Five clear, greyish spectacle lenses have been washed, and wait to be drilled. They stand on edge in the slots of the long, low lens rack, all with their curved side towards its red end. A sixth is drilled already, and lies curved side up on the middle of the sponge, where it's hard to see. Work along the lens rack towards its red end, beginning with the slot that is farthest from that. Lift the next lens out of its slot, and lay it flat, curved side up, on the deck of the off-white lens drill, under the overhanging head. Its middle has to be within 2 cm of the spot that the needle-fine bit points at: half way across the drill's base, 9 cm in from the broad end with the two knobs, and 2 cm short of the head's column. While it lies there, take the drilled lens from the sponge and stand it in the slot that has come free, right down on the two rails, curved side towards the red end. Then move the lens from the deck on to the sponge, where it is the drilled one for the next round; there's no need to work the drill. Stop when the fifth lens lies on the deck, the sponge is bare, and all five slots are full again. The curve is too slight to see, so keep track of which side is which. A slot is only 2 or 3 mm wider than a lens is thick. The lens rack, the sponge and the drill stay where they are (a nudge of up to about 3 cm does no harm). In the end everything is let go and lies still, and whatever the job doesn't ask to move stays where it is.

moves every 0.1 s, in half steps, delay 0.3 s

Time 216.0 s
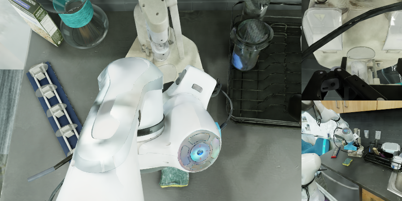C571 R489697334480576562404496474082e479580210

R505520544506502494500
R507518540507502497500
R507518538507502497500
R507516538507502497500
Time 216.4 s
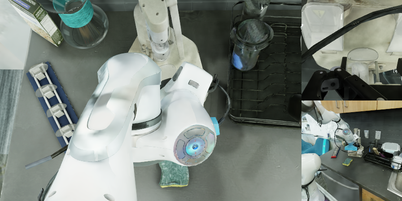C571 R488699337481576562404498473082e476582213

R507514538507502497500
R507512538507502497500
R506510535505502496500
R507508533505502496500
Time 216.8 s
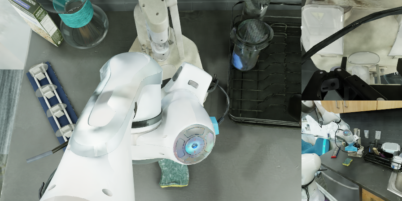C571 R488701337481576562404498473082e474583214

R507506533505502496500
R507506533507502497500
R508506531507502497500
R508506529505502496500
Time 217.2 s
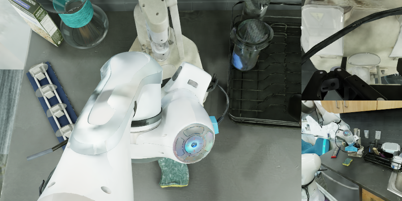C571 R488702338481576562404498473082e474584215

R506508520
R502504511
R498502503
R498498499
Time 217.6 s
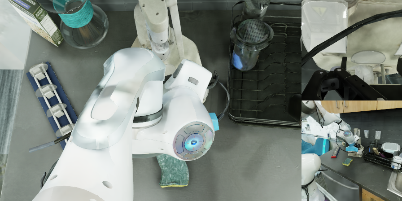C571 R489702341482575564404500474082e473585217

R499494494
R500494493
R500494493
R500494493
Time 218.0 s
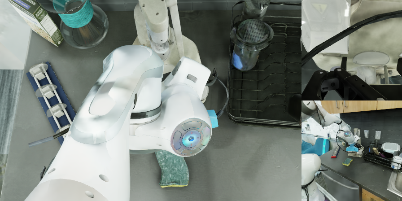C571 R489703343483575565403501474082e472586218

R500494493
R500494493
R500494493
R499494494
R499494494
R499496494
R499498494
R499500494
R498502496
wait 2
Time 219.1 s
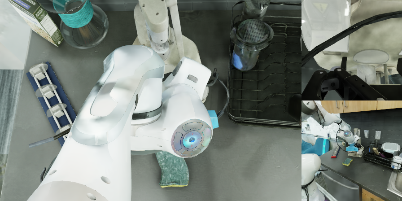C571 R489702342483574565403500474082e472586218

hold
hold
hold
hold
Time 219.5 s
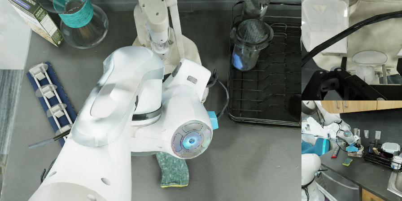C571 R489702342483574564403500474082e473586217

R503500502500500500488
R503500502500500500488
R502500501500500500484
R502500501500500500495
R500502500500500500492
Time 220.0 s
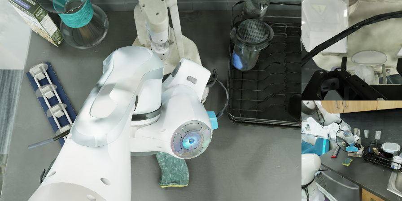C571 R489702342483574564403500474070e473586217

R500502500500500500495
R500502500500500500492
hold
R501504498500500500492
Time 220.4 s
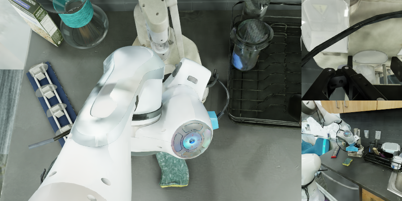C571 R489702342483574565403500474062e473586217

R501504498
R501504498500500500460
R502504497500500500460
R502492494500500500460
